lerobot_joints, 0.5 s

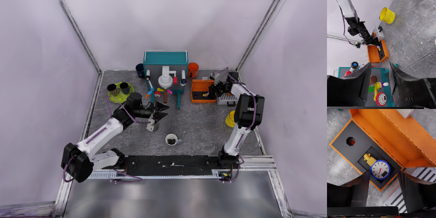R joints -10 114 80 -26 -34 -44, 464 -302 61, 51 50 -71, 69 -72 -1, 61. L joints -33 64 46 -8 54 82, 219 22 247, 0 -97 -25, -50 22 -84, 36. Camera -171 29 951, 50 1 -87, 0 -100 -1
{"right_j1.pos": -10.3, "right_j2.pos": 113.8, "right_j3.pos": 79.9, "right_j4.pos": -25.8, "right_j5.pos": -34.3, "right_j6.pos": -43.9, "right_grip.pos": 73, "left_j1.pos": -33.2, "left_j2.pos": 64.4, "left_j3.pos": 46.5, "left_j4.pos": -7.6, "left_j5.pos": 53.5, "left_j6.pos": 81.5, "left_grip.pos": 43}

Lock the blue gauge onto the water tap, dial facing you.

{"right_j1.pos": -9.4, "right_j2.pos": 114.0, "right_j3.pos": 78.4, "right_j4.pos": -24.5, "right_j5.pos": -33.1, "right_j6.pos": -42.6, "right_grip.pos": 74, "left_j1.pos": -33.2, "left_j2.pos": 64.4, "left_j3.pos": 46.5, "left_j4.pos": -7.6, "left_j5.pos": 53.5, "left_j6.pos": 81.4, "left_grip.pos": 44}
